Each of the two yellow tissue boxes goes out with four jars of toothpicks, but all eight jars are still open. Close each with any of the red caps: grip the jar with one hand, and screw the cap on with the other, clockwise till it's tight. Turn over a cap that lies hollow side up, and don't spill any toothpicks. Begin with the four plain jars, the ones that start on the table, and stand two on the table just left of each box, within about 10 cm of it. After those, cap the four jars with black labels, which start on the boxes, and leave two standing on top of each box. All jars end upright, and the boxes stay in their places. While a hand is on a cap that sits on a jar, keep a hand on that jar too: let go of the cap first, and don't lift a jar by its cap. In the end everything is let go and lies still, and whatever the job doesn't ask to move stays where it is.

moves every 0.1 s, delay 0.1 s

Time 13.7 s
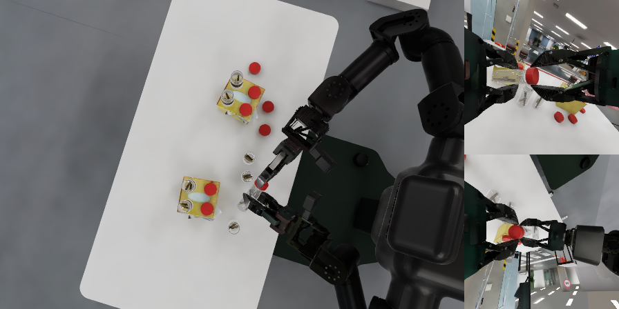C586 R526803246450554432452417470042e625752344 L516812242425537554556580523039e598776133

R498505497
R497505496
R498504497
R499503497
R499504497
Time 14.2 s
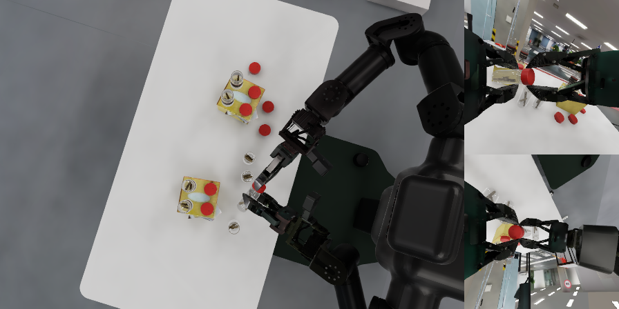C586 R525805245450554432452418470042e624755342 L515812242424537554556580523039e598776133

R500503498488513483500 L501500501
R501502499476526467500 L501500502
R502501499473529463500 L502499502
R501500499473530463500
R501498500473530464500 L500499500
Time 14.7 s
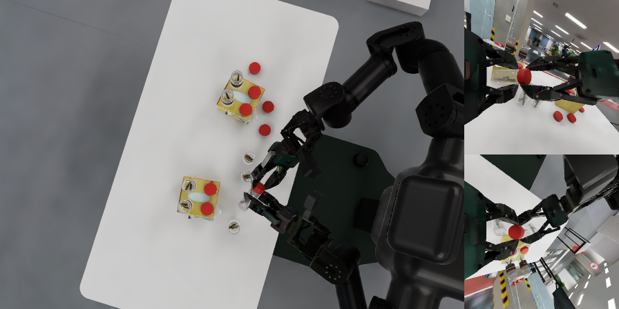C586 R525807244450554432417447518042e627761336 L516812243425538554556580523039e599776133

R501497500473530464500
R500497500473530464500
R499496500473530464500 L498499500
R499496500472530464500 L498499500
R498496500471531464500 L498499499
